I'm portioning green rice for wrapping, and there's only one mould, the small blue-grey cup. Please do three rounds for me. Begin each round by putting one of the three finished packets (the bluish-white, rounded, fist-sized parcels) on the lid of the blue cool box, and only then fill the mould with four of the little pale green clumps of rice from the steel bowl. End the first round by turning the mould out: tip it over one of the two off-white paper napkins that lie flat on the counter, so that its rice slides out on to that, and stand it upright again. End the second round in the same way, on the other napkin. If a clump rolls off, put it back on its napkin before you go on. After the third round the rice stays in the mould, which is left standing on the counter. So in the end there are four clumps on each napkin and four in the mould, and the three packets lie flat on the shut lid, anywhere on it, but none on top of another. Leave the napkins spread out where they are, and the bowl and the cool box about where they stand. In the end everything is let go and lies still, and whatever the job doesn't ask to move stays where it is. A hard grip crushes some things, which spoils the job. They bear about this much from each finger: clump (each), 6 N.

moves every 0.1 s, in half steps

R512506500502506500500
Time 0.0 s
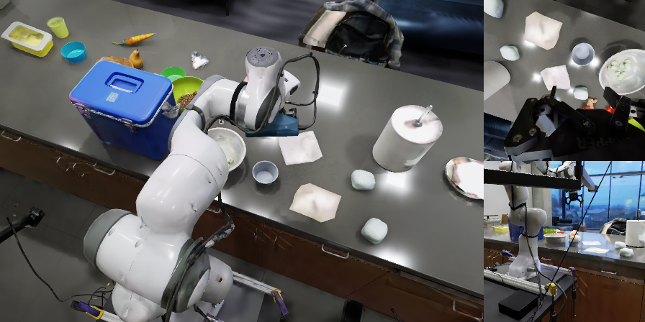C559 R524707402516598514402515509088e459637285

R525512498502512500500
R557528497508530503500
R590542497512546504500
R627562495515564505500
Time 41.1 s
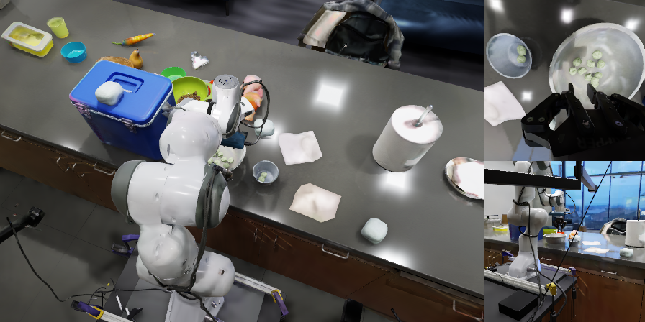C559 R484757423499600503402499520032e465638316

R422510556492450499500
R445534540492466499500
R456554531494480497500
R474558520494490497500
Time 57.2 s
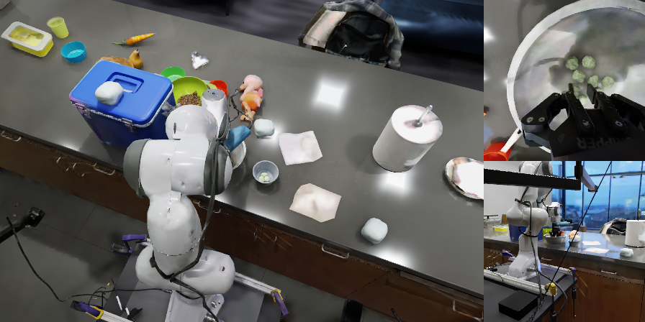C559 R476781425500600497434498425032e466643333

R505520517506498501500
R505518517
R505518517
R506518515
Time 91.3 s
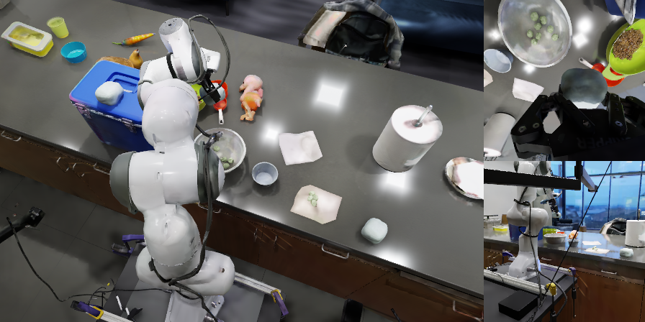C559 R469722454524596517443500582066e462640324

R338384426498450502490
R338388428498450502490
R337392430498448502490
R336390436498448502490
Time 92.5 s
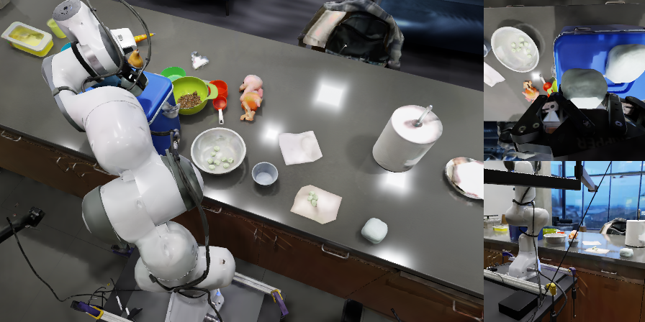C559 R411695439512596526408501539066e454637313

R488564484499492504490
R490568484501492504490
R492556485501494504490
R497542483504496503490
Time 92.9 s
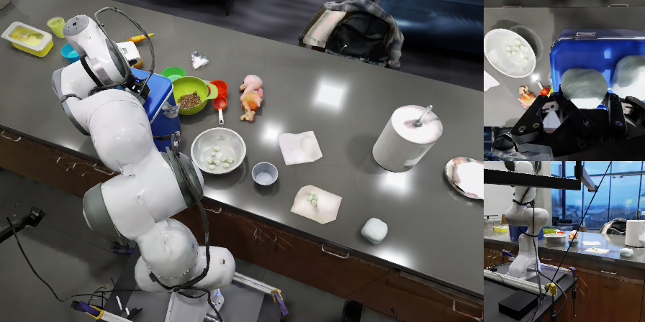C559 R410707439511596524407502537066e454638314

R496518485504496503490
R498500486506498503490
R498488488506498503490
R498488486506498503490
R500488486506498503490
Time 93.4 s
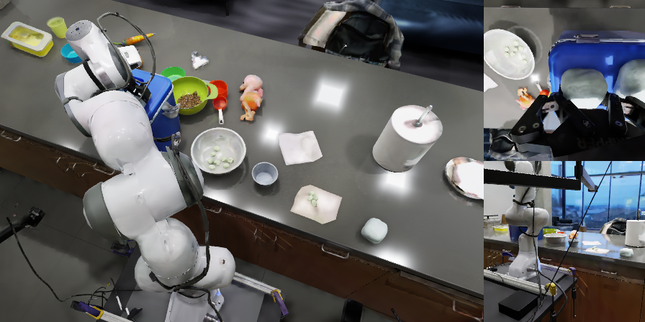C559 R410711439511597524407502536066e454638314

R500488486506498503490
R501488484
R501488484
R500490486
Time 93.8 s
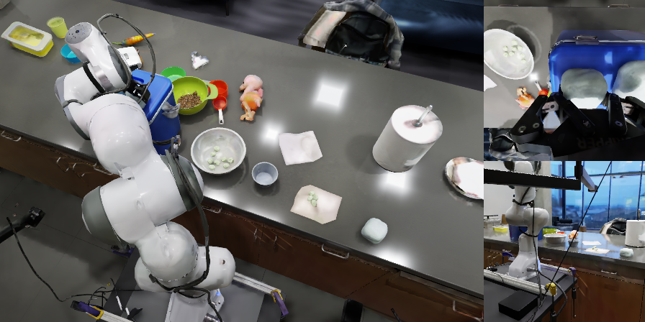C559 R410710438510596526407500536066e454637312

R501494492
hold
hold
R499502506
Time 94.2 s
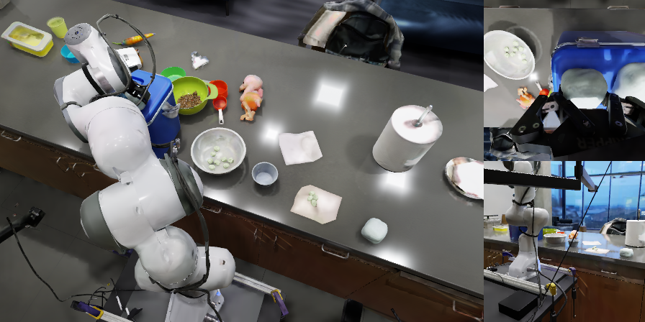C559 R410709437510596526407500536066e454637310

R497502506
R497502506
R495502505
R495502505
R495502505
R497502506
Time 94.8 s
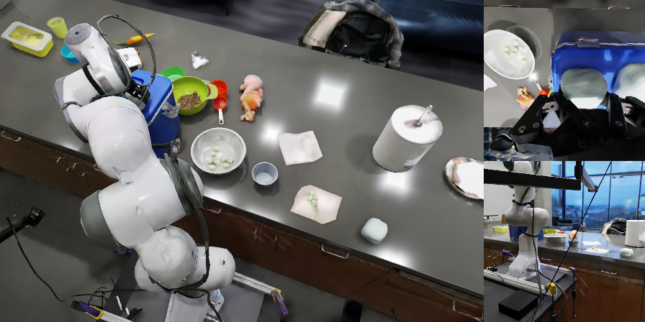C559 R410710437510596526407500535066e454637310

R497500506
R497498504
R497496504
R497496504
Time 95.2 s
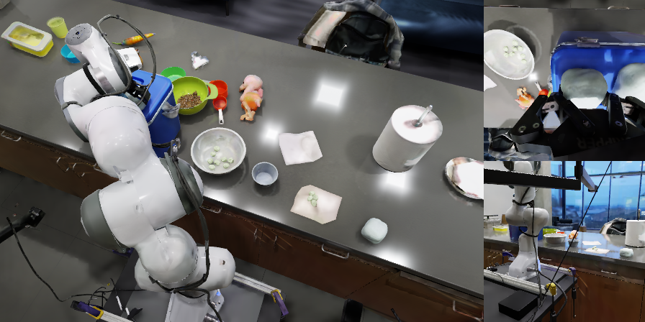C559 R410710437510596526406500535066e454637311

R500496502
hold
hold
hold
hold
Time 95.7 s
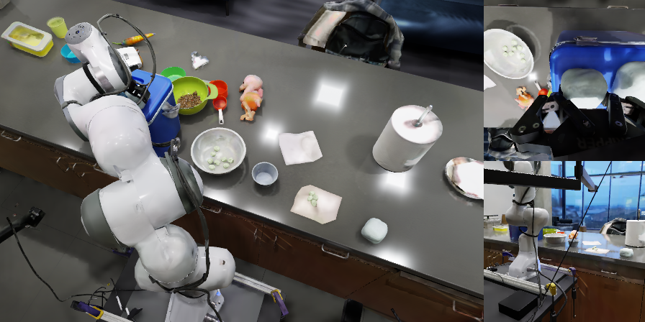C559 R410710437509596526406499535066e454637311

R500500498498500500521
R500500498498500500521
R500500498498500500521
R501500496498500500515
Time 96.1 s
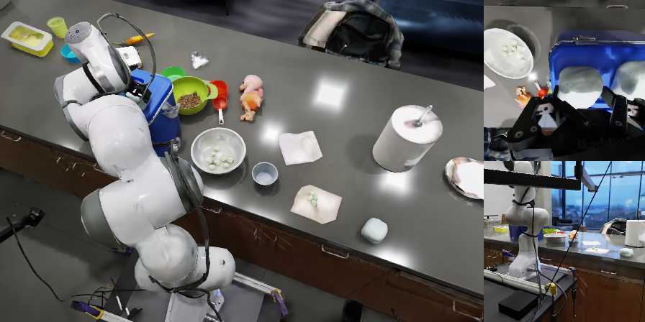C559 R409709438509596527406499535084e454637311

R503502496498500498506
R503506494
R503508494
R501506496
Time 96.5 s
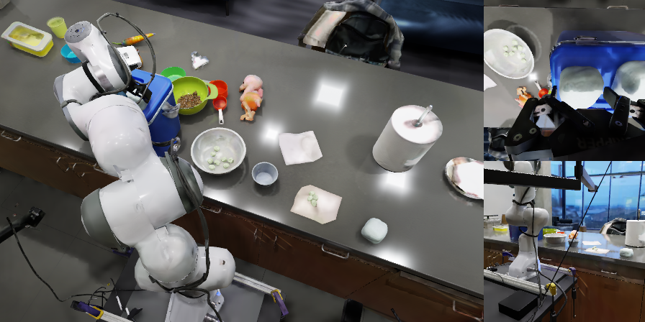C559 R410709437510596526407500536087e454637311

R500504498
hold
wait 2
R501484496
R499468492
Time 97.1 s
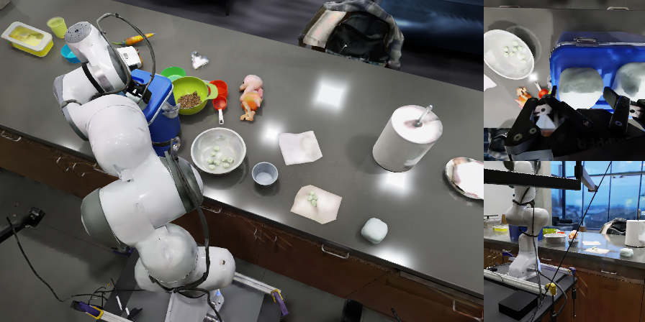C559 R409709437510596525406500535087e454637311

R495432481
R492398472
R498384463502500500460
R503382458502498502460
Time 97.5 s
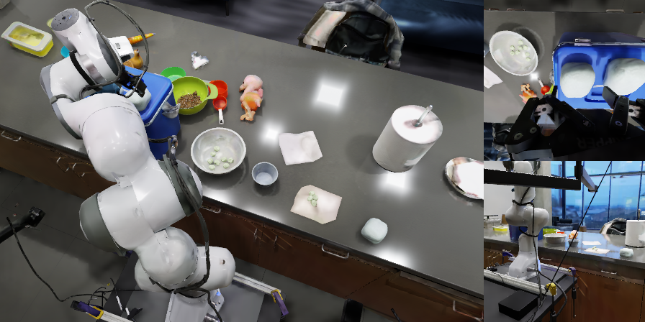C559 R409697434511596526406501535079e454637308

R537418447497494506460
R566454442493490505460
R608514445489488506469
R638562448489488506479
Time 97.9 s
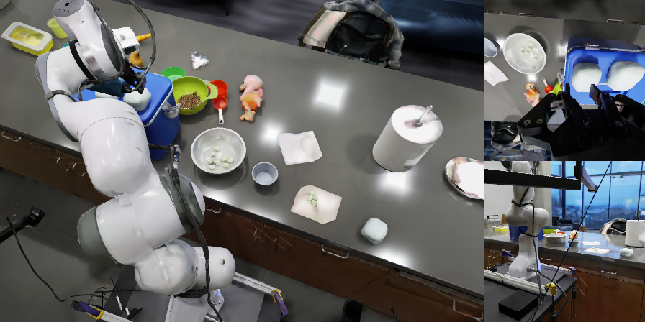C559 R418690427509597522405502530039e456636302

R647608459487484506488
R641634471487480508500
R624652486487478508500
R614658499488478508500
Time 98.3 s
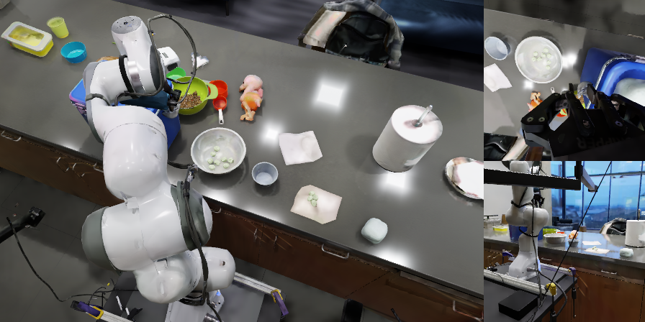C559 R439709424505599511402503520032e458636299

R602662509491480507500
R594664518493482507500
R591666523493482507500
R591666527493484507500
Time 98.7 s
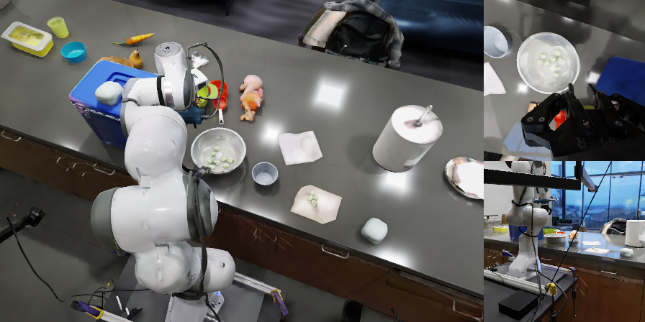C559 R455733425503600504400503509032e460636306

R586666529493484507500
R578668529493486507500
R557656526497490506500
R537646522
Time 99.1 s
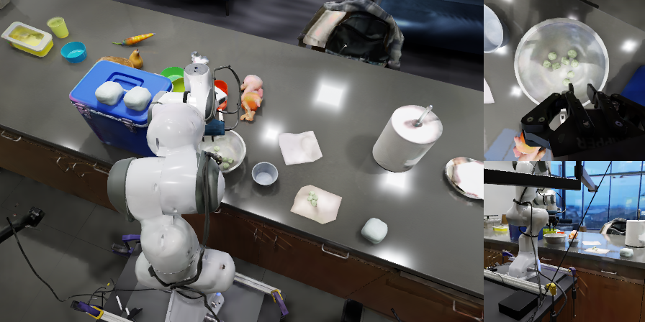C559 R467758428501600498400501501032e463639321

R518610515
R506576511506502503500
R503536507508502501500
R503510507508502501500
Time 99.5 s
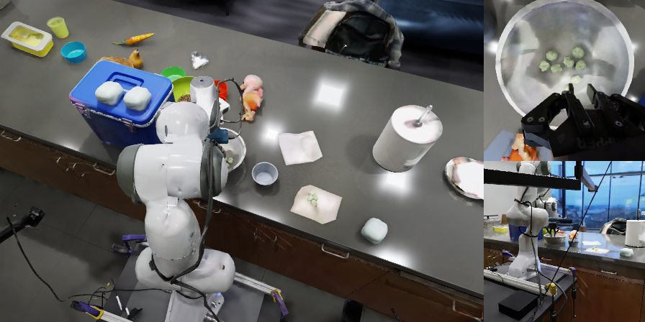C559 R468771429501600497400501500032e464642330

R503498505508502501500
R504496503508502501500
R504496503508502501500
R504496503508502501500
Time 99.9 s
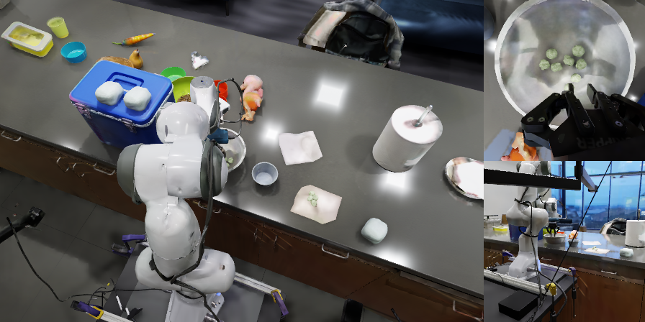C559 R468771430501600498400501500032e464642330

R504496499506502501500
R503496494
R503494492
R501494494
